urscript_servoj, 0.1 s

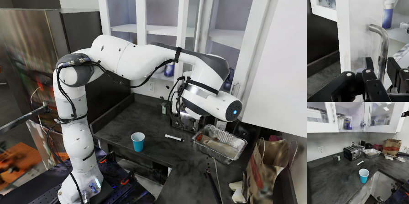R joints -20 4 -42 -108 68 66 59, 438 -253 592, 51 83 -20, 85 -52 0, 25. Camera -224 -656 943, 65 58 -49, 67 -74 0
servoj([-0.3433, 0.0778, -0.7413, -1.8764, 1.1927, 1.1588, 1.0319])
rq_move(184)

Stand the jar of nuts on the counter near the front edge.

servoj([-0.3814, 0.1108, -0.7642, -1.8288, 1.1942, 1.1016, 1.0263])
rq_move(186)
